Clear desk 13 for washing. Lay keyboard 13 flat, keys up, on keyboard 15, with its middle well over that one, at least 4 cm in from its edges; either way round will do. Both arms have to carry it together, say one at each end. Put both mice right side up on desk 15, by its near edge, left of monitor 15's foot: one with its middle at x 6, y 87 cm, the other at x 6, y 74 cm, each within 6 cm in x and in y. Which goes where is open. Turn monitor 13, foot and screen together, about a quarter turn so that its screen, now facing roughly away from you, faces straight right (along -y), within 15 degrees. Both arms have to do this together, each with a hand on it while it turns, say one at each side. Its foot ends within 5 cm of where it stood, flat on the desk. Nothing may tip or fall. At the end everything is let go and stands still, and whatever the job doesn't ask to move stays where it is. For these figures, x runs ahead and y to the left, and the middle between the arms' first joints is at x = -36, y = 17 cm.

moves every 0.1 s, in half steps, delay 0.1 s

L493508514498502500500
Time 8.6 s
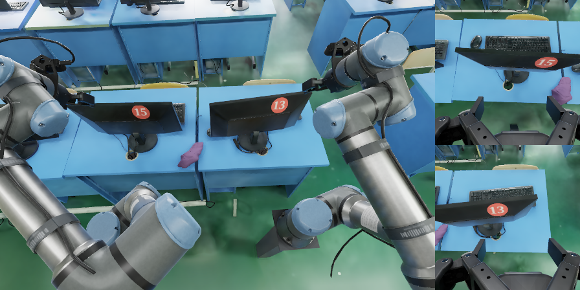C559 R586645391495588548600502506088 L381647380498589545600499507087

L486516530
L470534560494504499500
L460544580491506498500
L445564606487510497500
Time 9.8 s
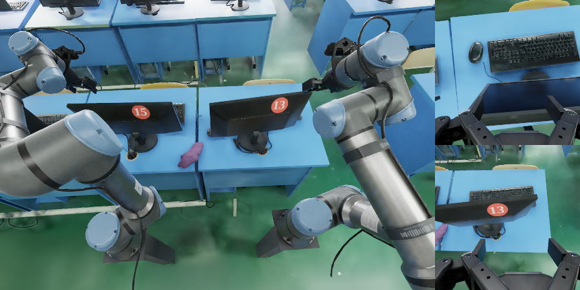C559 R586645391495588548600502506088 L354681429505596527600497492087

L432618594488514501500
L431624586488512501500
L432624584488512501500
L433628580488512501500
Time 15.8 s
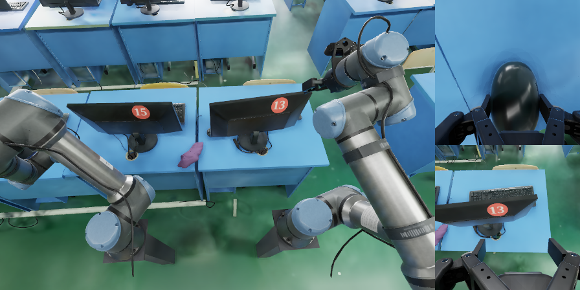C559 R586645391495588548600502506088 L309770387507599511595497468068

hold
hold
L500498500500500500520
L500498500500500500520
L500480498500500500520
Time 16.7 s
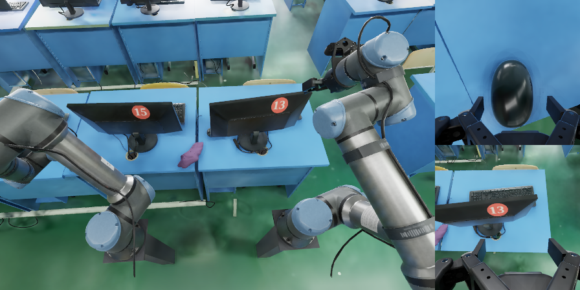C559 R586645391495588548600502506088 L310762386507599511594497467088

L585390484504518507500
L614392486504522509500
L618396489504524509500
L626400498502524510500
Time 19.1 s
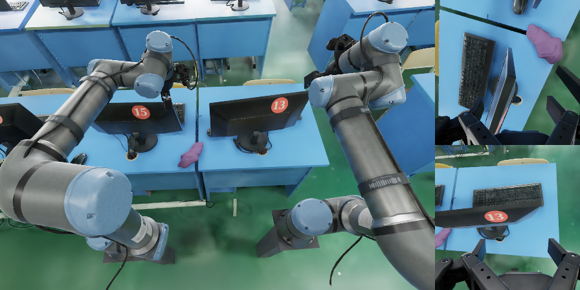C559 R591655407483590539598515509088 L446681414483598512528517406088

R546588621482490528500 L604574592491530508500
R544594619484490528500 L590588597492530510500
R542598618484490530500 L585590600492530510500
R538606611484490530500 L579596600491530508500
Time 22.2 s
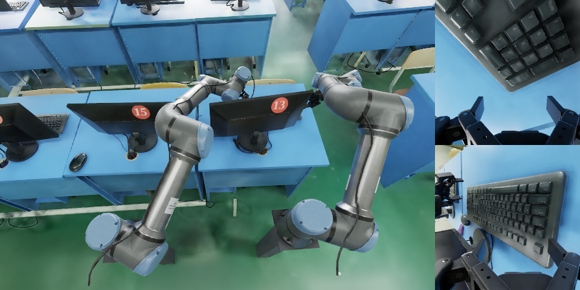C559 R614754467421561494560579513088 L505764477469594516455500411088

R499544496 L503546497
R498536498 L504538499
R496522499 L504522501
R496514501 L504514501
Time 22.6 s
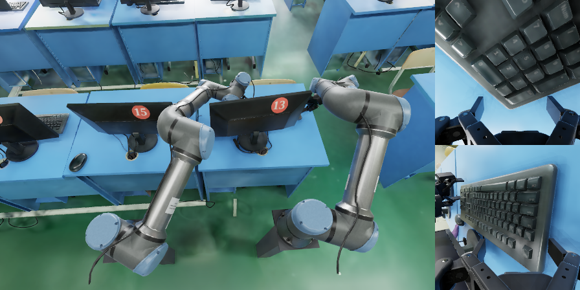C559 R614762466421561494560579514088 L506772476469594515455500411088

R494504501 L506504501
R492502502 L506500501
R490500500 L510500500
R488498501 L512500499
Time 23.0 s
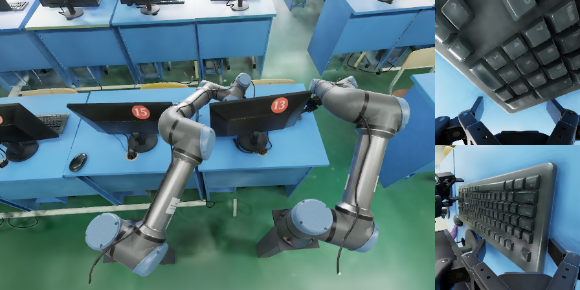C559 R613762466421561494560579513088 L507773476469594516455500411088

R488496501 L512498499
R490494500 L512496497
R490488500 L511488496
R490480500 L512482497
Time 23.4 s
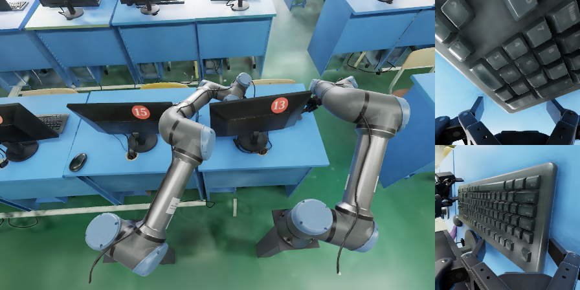C559 R613762466422562494561578513088 L507773477468594515455499411088

R490472502 L512474497
R490468502 L512468499
R490478502 L512474499
R490486502 L512484499
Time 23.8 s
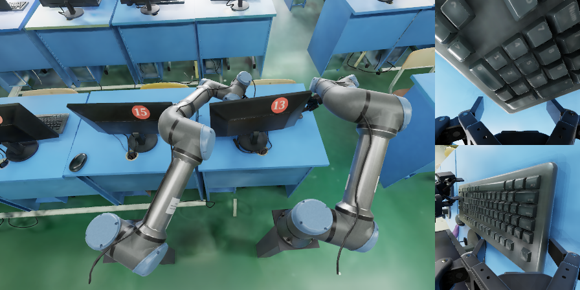C559 R613759466422562494561578513088 L507770476468594515455499411088

R491492504 L512490499
R491494504 L512490499
R491494504 L512490499
R491494504 L512490499
R491494504 L512490499
R491494504 L512490499
R491480504 L512478499
R491466504501500504500 L510464500503500495500
R489438506499498504500 L508438500503500493500
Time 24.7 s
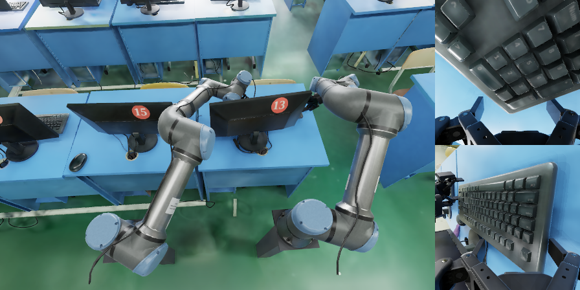C559 R613758466421562494561578513088 L507768476468594515455499411088

R486422509499498506500 L504424501502502491500
R470400515499496506500 L490404502502500491500
R454394516501496506500 L473396500502500491500
R427394520502496502500 L446396497502498489500
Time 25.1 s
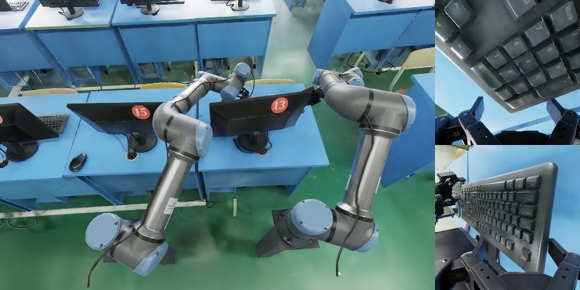C559 R611745467420559493558580513088 L505755477471594516455502411088

R406406520502496498500 L427406495501498487500
R383426519501496494500 L405424496501496487500
R375440517502494491500 L397436497503498487500
R365458510502496489500 L387454498503498487500
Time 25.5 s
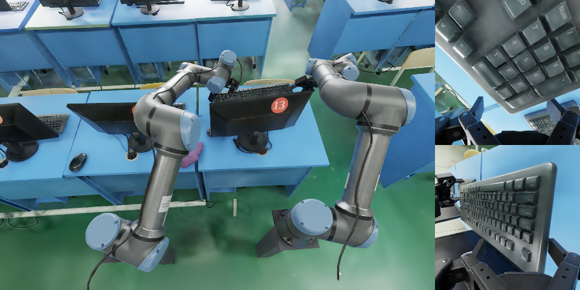C559 R595730470421561491560579515088 L490740476477596516457505410088

R360464507502496489500 L385460496503500487500
R358472504502500489500 L381468497502500489500
R358474504504498489500 L381472499504502489500
R357480500504500489500 L379476499504502489500
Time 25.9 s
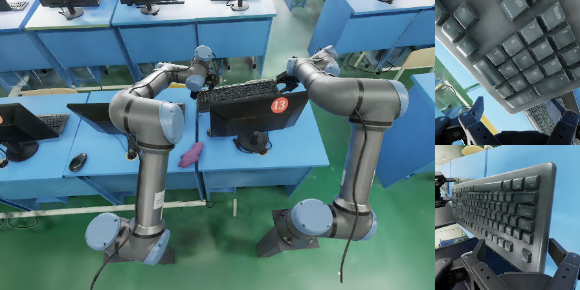C559 R572725471426567491565574517088 L467734476483597517458509410088

R354482498504500489500 L377478500503504487500
R356484496502502489500 L380480501502504489500
R358484494502502489500 L380482501502504489500
R359486491502502489500 L382484501502504489500
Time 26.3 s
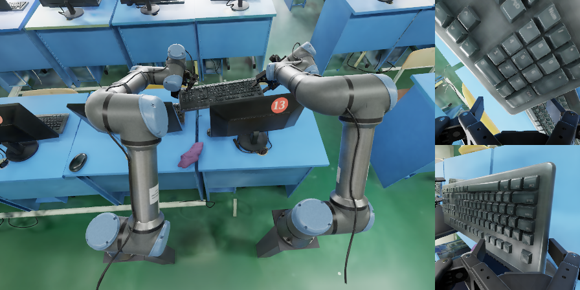C559 R544723471432573493572568517088 L440731476490598519456513411088

R359486489504502489500 L382484501503506487500
R359486489504502489500 L382484503504506489500
R359486489504502489500 L382484501504506489500
R359486489502504489500 L380484501502506489500
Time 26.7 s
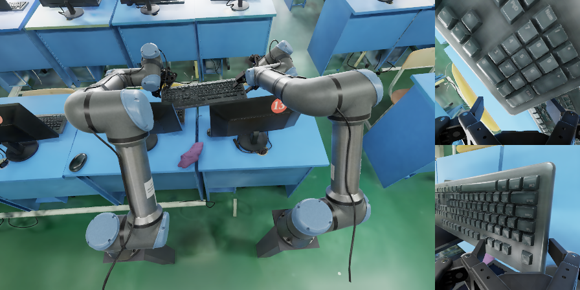C559 R523723469438578495577562516088 L420729476496598520455516412088

R359484489502504489500 L380484501502506489500
R359482491502502489500 L380482501502504489500
R359482491504502489500 L379482499502504489500
R359486491504502489500 L379480499502504489500
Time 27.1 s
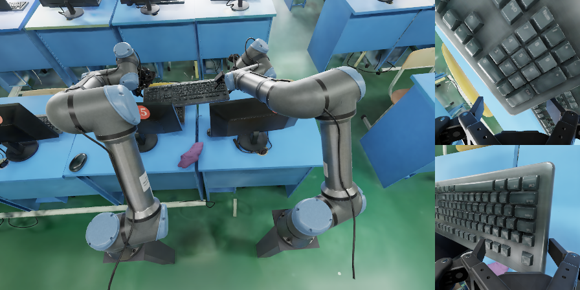C559 R499721468444583497582556515088 L397727476503598521453520414088

R357486492504502489500 L378480502502504489500
R359488491502502489500 L380482501502504489500
R358490487500502492500 L380488501502506489500
R360498485501502494500 L382498501502506489500
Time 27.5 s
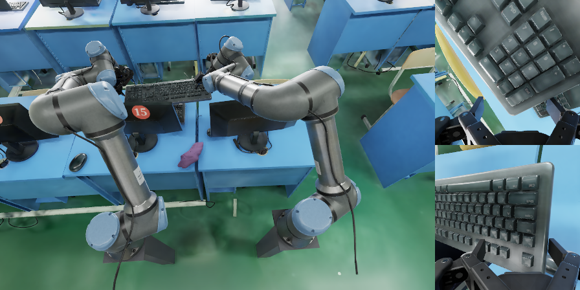C559 R475720467451587500586549514088 L374724476509597522452523415088

R362504485501502496500 L382504503502506489500
R370518475500506500500 L392520503501508487500
R376526467499508504500 L399530505502512489500
R391544460501510512500 L415554506500514490500
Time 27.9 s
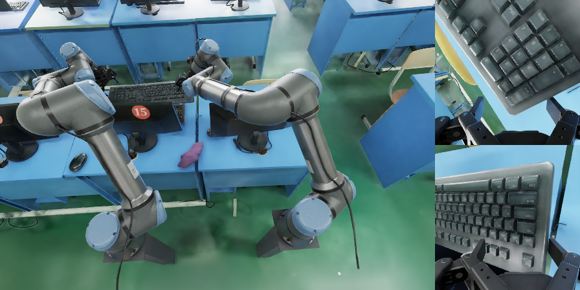C559 R452723464453588501588546511088 L351726476516596522450527418088

R403558459500510518500 L428570507500516492500
R419576466499508525500 L440590509500512492500
R423586474500506527500 L445598510501510494500
R437586483501502522500 L457598511501506496500
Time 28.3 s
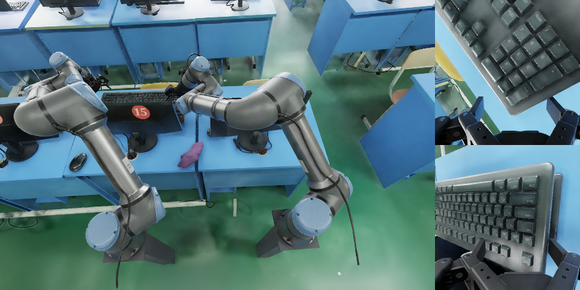C559 R437735458444583504583556505088 L337740478521595521445529422088

R446578487500502520500 L465590509499506496500
R463558491499500515500 L481572506
R470542494500500510500 L489554504
R480528494 L498538502
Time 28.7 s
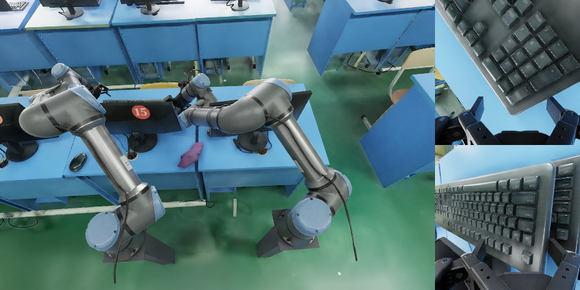C559 R430750457436576505576564504088 L330755479523595520443530424088

R483524496 L500532502
R487516497 L504526501
R489512496 L506522501
R491502496 L506514501
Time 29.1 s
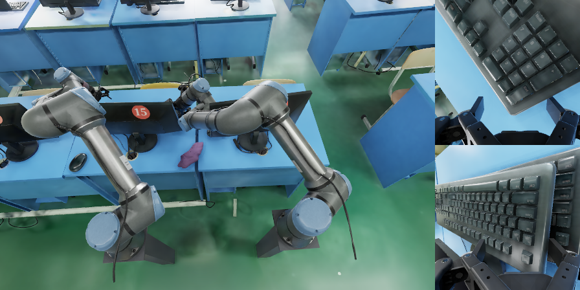C559 R429755457435576505576565504088 L329760479523595520443530424088

R491496496 L506506501
R491494496 L508502498
R491494496 L508500500
R491494496 L508500500
R491492496 L506500501
R491492496 L506500501
R491492496 L506500501
R493492495 L502500502
R497492495 L496500501
R503490495 L492496502
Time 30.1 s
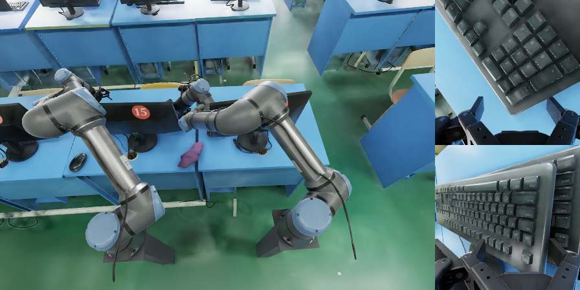C559 R429756457435576506576565504088 L329762479524595520443530424088

R507486496 L488494501
R506468499 L488476501
R504454501 L492462500
R508422498497504497500 L507428496
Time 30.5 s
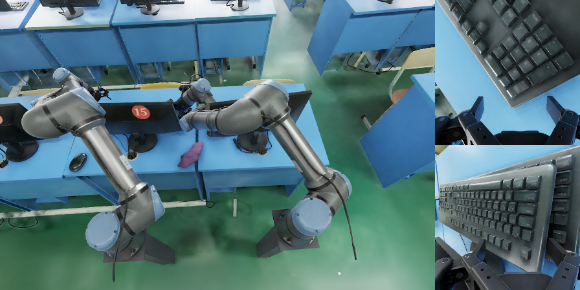C559 R430754456435575505576565504088 L328760479524595519443530424088

R514402497496506493500 L520404496498496502500
R526374498490514482500 L561388487495492507500
R534366497484518473500 L592390480492488510500
R552380511479520476500 L620396470492486510500
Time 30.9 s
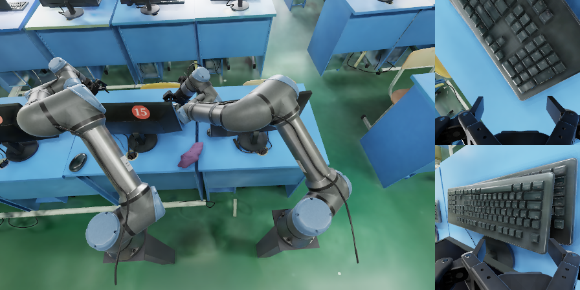C559 R434737456441581505581559497088 L334744478521596518444527421088

R563402525476518485500 L628404468494484509500
R588434538476518495500 L637416462496482511500
R604444537476518501500 L641424462496482511500
R626442516480524500500 L643430459496482511500
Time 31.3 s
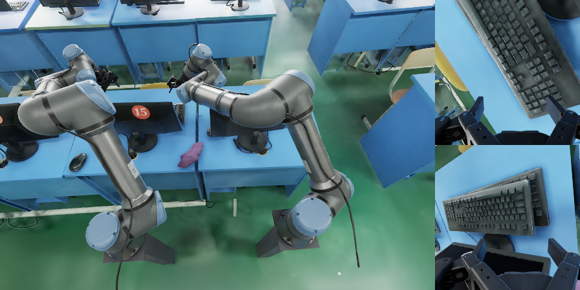C559 R447721460449586499585549479088 L358728472513598516451520415088

R636434494483530496500 L645432459496482511500
R641424478486534491500 L644432457499482513500
R643426480486532493500 L646434456499482513500
R644426477486532493500 L644436457499482513500
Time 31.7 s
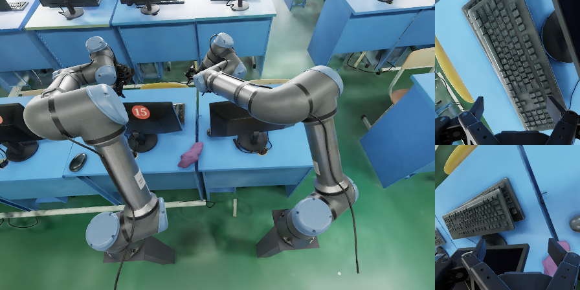C559 R471710460452588498580543459088 L384716464504599515460515410088

R644428473486532493500 L644438457499480513500
R643428471488532492500 L644438455498480511500
R643428471488532492500 L646438456498482511500
R645428471488532492500 L646438455498482511500
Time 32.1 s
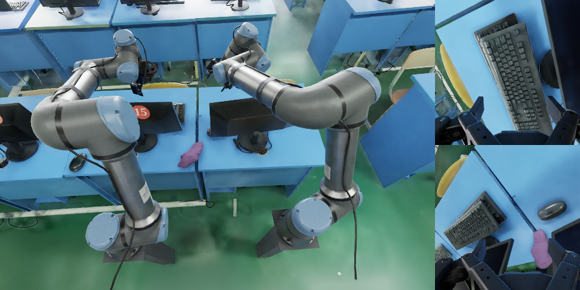C559 R498698455456590500572535440088 L411705457495599513470511405088

R643428469488532492500 L646436456499482513500
R645430469488532492500 L646434455499480513500
R645432469488532490500 L646436456499482513500
R646438467488532490500 L645438453499482513500
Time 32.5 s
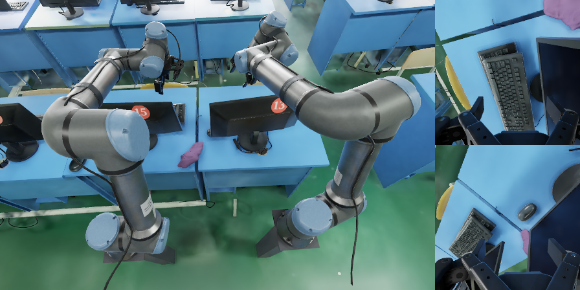C559 R524686450461592501559526424088 L437694448486598510481508402088

R646440465488532492500 L645440451499482513500
R647450460490534492500 L642446447498480511500
R650460456490534492500 L644446447498482511500
R651474449490534492500 L646452444498482511500
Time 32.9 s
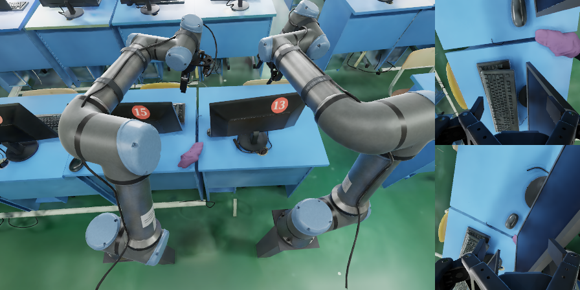C559 R551677443467594502543517412088 L464683439477597507492505400088

R652484447491532494500 L647456442499482513500
R640496448491530494500 L647470440501480512500
R630500450491528494500 L648478438501480512500
R601506458493524495500 L637490442500482510500
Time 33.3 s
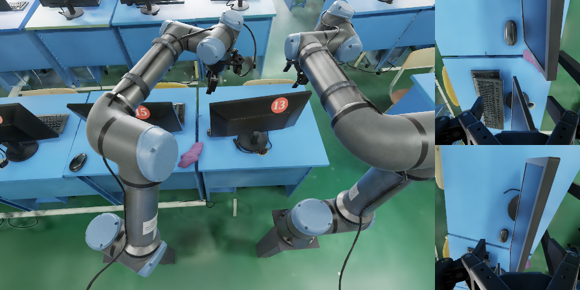C559 R578675434471596502526510404088 L491676429469595503503505400088

R581508466495518497500 L625496445500484510500
R543518481498510498500 L597506457502488508500
R520522490500506498500 L578508465502490508500
R501516496 L539518479501494504500
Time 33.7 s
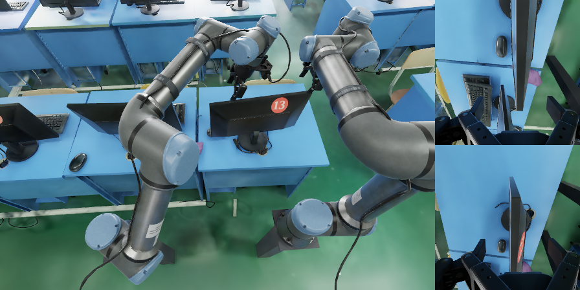C559 R591677429473596502516506401088 L513676419463593501512506401088

R500504498 L518524488
R498496500 L499520496
R498496500 L500504498
R498496500 L500496498
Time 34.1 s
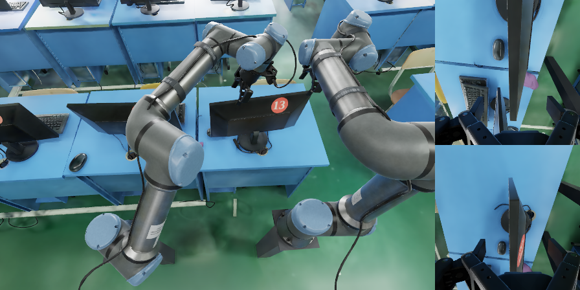C559 R592679428474596502515506401088 L516680417462592500514506401088

L500496498
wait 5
R498510500500500500492 L496510499500500500492
R494520501498500500492 L490518500500498500492
R490536502498500500480 L484532499500498500481
